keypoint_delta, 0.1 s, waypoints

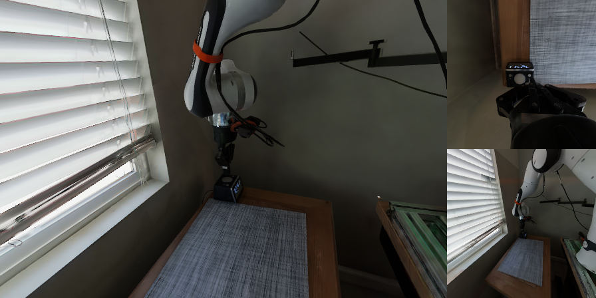R -9 331 621, 0 100 0, -35 0 -94, 0. Camera 452, -2 37 93, 100 6 0

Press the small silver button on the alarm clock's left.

R499508499501500505498500497
